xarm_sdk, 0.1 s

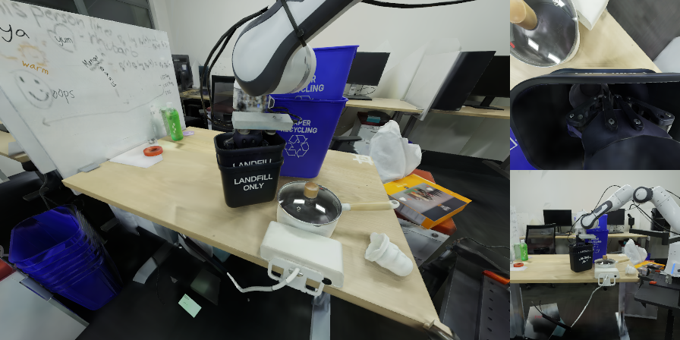R 691 190 128, 3 9 -100, 39 92 10, 9. Camera 331 448 396, 65 -54 -53, -63 -78 2
arm.set_servo_cartesian([691.4, 190.1, 127.8, 174.5, -0.6, 157.2])
arm.set_gripper_position(91)

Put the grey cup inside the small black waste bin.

arm.set_servo_cartesian([697.6, 192.7, 124.4, 173.0, 0.0, 157.8])
arm.set_gripper_position(1)
